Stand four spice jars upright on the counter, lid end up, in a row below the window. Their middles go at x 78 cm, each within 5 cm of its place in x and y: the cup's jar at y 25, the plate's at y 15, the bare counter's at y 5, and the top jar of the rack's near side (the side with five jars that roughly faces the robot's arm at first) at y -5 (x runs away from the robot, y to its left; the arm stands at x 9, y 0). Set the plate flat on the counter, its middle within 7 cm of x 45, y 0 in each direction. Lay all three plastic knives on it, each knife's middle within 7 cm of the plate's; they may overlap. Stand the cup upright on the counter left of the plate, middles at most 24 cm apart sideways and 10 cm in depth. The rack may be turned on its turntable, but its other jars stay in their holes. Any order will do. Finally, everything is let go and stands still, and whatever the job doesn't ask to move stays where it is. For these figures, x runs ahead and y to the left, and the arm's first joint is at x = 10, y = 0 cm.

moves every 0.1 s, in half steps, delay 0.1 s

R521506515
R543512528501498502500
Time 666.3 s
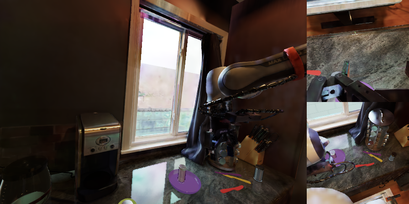C505 R572563360510598482407503463088e645472285

R564518545502496503500
R579522554505494504500
R584522558506494505486
R584520555506494505486
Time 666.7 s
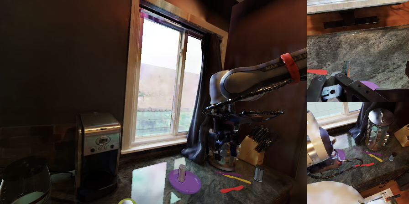C505 R580566365511598481408503462087e645472285

R583520554509494506488
R583520554509494506500
R582520552509492506500
R582520552509492506500
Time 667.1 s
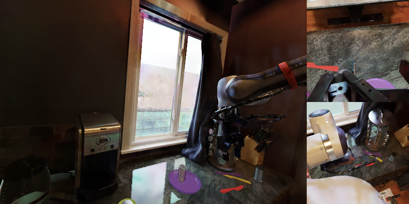C505 R592569374509598483408502460074e645472284

R580520553508492504500
R581520555508494504500
R581520555508494504500
R581522555506494505500
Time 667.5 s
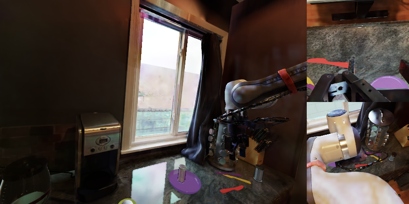C505 R603572381508599486409501458074e645472284

R580524556505492504500
R581524558505492504500
R579526559505492504500
R580524560506492501500
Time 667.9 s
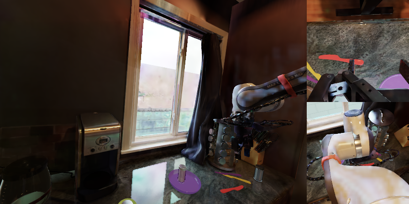C505 R615575388506599488410500455074e644472286

R580524560506494501500
R582520562506494501500
R583518564504494502500
R585518567504492502500
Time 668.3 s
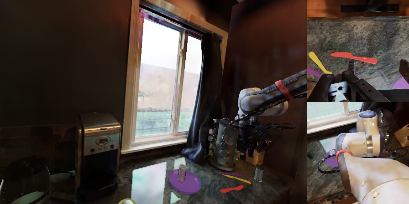C505 R626579395505599490411500454074e643470291

R586518569504492502500
R586520569504492499500
R586520569504494499500
R586520569504494499500
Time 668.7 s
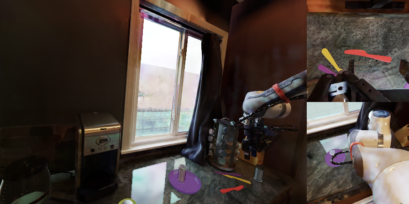C505 R638582403503600492413499451074e642468298

R588520567504492499500
R588520567504492499500
R588520567504492499500
R588520567504494499500
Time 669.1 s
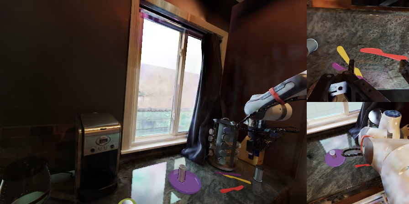C505 R649585411502600494414499449074e641467307

R586520569504494502500
R585522570504494502500
R585522570504494502500
R586522571506494501500
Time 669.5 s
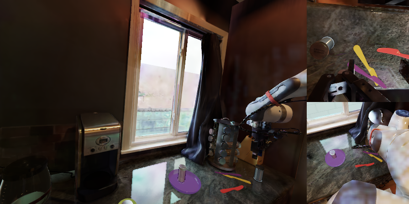C505 R661588419502600496415499447074e640467317

R586522571506494501500
R585524567504494499500
R566518554502494499500
R558518550502494499500
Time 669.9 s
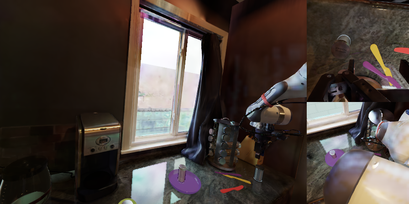C505 R672591426500600498417499445074e638468328

R551518547
R549516544504496499500
R545514539
R537516530
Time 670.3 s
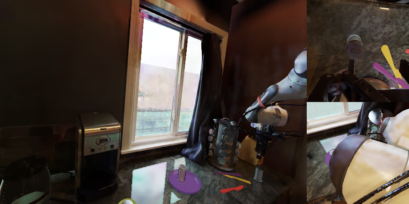C505 R678594431500600498418499443074e636470337

R528518525
R522518521
R518518519
R518516519
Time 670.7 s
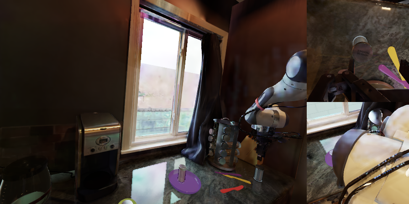C505 R681598433501600498418499443074e636471342

R516514518506498501500
R516514518
R514508517
R512502516
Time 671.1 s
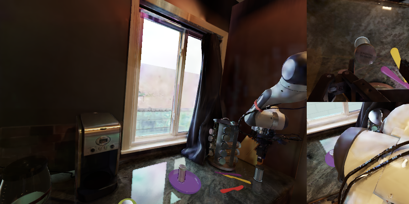C505 R682600433500600498418499443074e635472344

R509498516
R506496515
R506496515
R506496515
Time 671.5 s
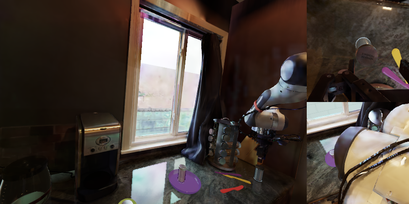C505 R682601434501600498418499443074e635473345

R505498511
R503498508
R502500503
hold
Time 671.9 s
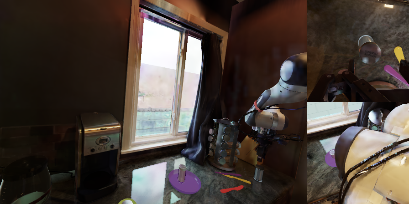C505 R683600435500600500418500442074e635473345

hold
hold
R501524502
R504544502
R506546501
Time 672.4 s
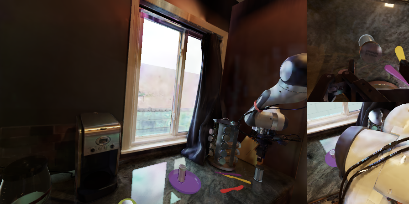C505 R683601436500600501418500442074e635473346

R506552498
R503548498
R502542499
R502536499
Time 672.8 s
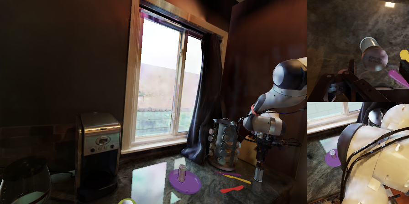C505 R684609436500600500418500442074e635476352

R500528500
R500522500
R500518500
R500516500
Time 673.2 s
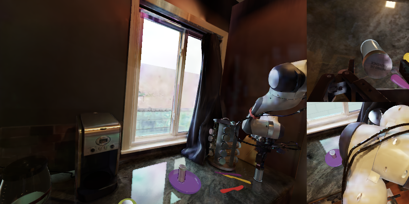C505 R684614436500600500418500442074e634478355

R500516500
R500516500
R500510500
R500504500
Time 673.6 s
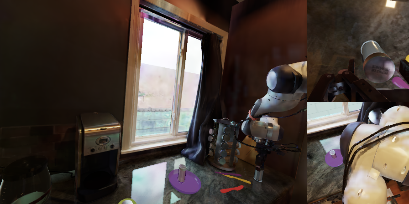C505 R684616436500600500418500442074e634479357

hold
hold
hold
hold
R499498498500500500460
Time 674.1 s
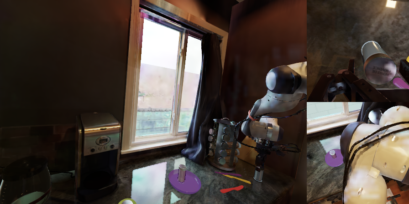C505 R684617436501600500418500442074e634479357

R499498498500500500460
R499498498500500500460
R499498498500500500460
R499498498500500500460
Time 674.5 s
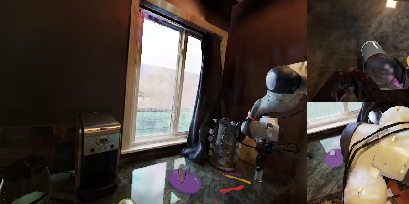C505 R684617436501600500418500442048e634479357

R499498498500500500460
R499498498500500500460
R499498498500500500460
R499476498
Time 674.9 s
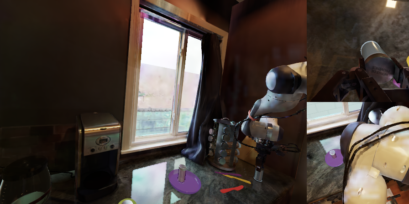C505 R684617436501600500418500442045e634479357

R499454498
R498434497
R496422495
R494438492
R493458490
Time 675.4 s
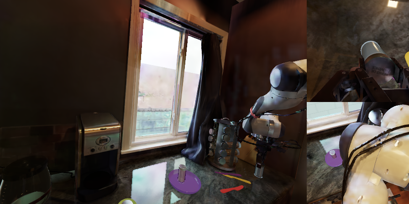C505 R685610437501600502419502441045e635477353

R492478489
R493490487496502501490
R493496487493502500490
R496496491
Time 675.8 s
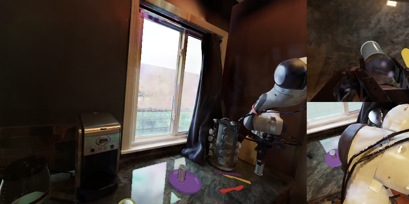C505 R684607437500600501419501441045e635475350

R498494494
R500494500
R501494502
R501496502
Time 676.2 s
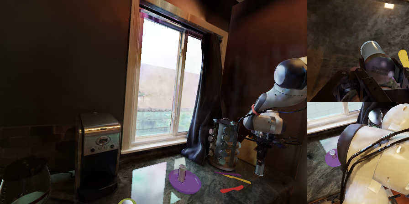C505 R684606436500600499419500442045e635475350

hold
hold
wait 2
R479500485
R459500470
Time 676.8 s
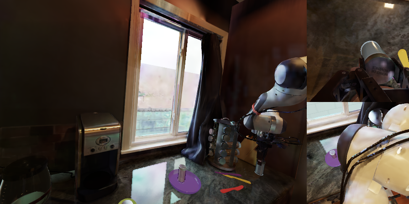C505 R684606436500600499419500442045e635475349

R436500452
R421500441
R416498438
R414496439508502501490
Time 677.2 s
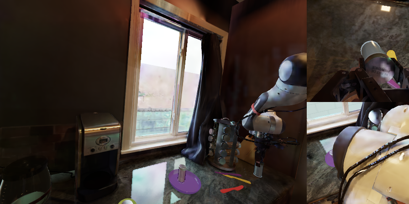C505 R676606431501600496419499442045e634473345

R412496443508502501490
R409496445508502501490
R405496453508500501490
R401496458510500503490
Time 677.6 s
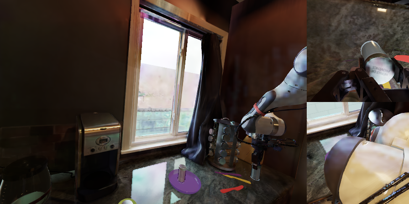C505 R664606422501600496418499442045e635469335

R399498466510500503490
R400498471508500501490
R402498477507500503490
R401498482507500503490
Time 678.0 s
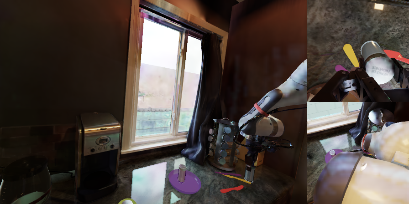C505 R650606418501600497418499442045e636467327

R403498491507500503490
R403498496507500500490
R404500503506500501490
R404502507506502501490
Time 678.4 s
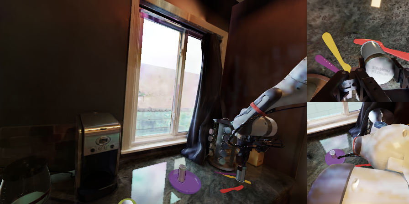C505 R636605416501600497419499442045e635467324

R404502515506502501490
R405502519506502501490
R407504528
R405504536
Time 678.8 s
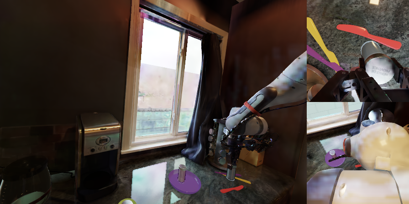C505 R622604417502600499419500442045e633467325

R407508545
R407512549
R407516549
R407518549
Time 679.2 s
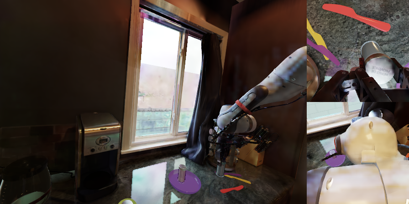C505 R609602421501600501419501442045e629467328

R406518548
R406516548
R407516545
R406516543
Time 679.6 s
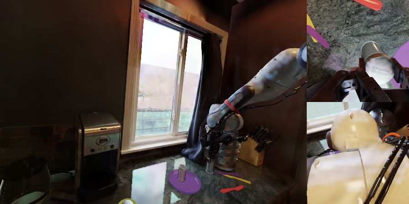C505 R596602427501600502419502442045e624469334

R406516543
R404518545
R404518545
R403520543
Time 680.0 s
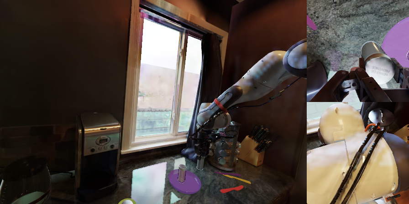C505 R583602433501600502419502442045e618471339

R403520543
R400520542
R400520542
R400520542495502504490
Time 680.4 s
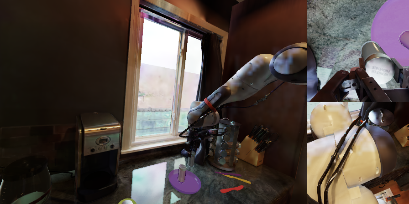C505 R570602439502600502419503442045e612475345

R401522544495502504490
R401526544495502504490
R402530548
R402536548
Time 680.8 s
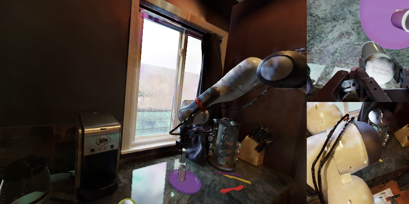C505 R557601444501600502419502442045e606479350

R410548553
R420556553494502502490
R438554544494502502490
R452556539495502504490
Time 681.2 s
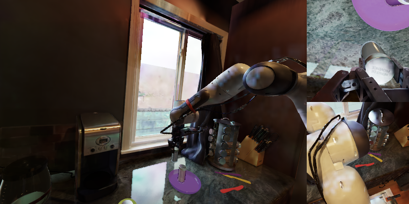C505 R546604451502600502419503442045e600485357

R462554532495502504490
R468552528495502504490
R472548523495502504490
R476544518495502504490
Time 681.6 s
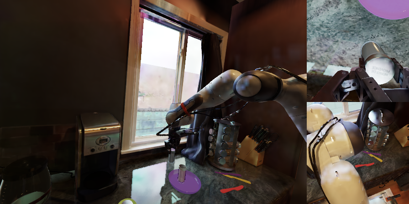C505 R542609456502600502419503442045e596491361

R479538512494502505490
R481536508494502505490
R485538506494502505490
R486540505495502506490
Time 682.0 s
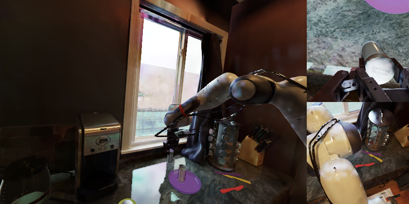C505 R541611458502600502419503442045e594494363

R488540504495502506490
R488536504496502505490
R488530504496500505490
R488526504496500505490
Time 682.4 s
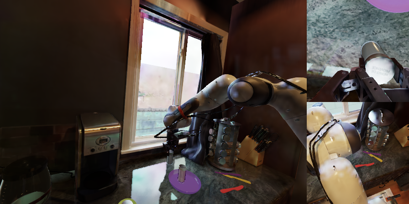C505 R541614458503600501419503442045e594495364

R488524504496500505490
R488524501496500505490
R490524500496500505490
R490522500496500505490
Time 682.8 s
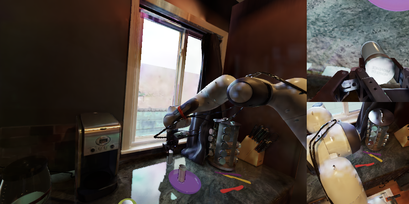C505 R540614459502600501418503442045e593496365

R494516502
R495508504500498503523
R497502502500498503523
R498502501501498502523
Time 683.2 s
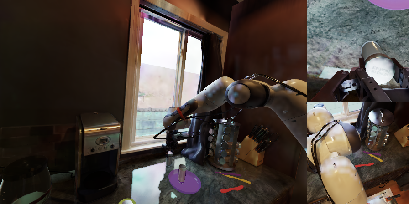C505 R539616459501600500418501443048e593498366

R499502498501498502517
R500502500501500502507
hold
hold
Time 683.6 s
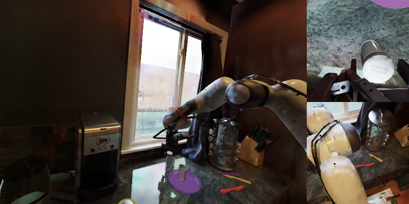C505 R539616459500600500418500442068e593498366

R503502498
R502500496
R502500496
R502500496
R502500496
R502498496
R502496496
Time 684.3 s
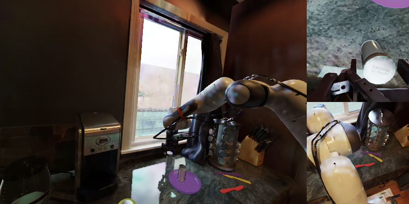C505 R539617459500600500418500442068e593498366

R500496497
R500496497
R502458496
R503422493
R512410472499506498500
R523412446498512497500
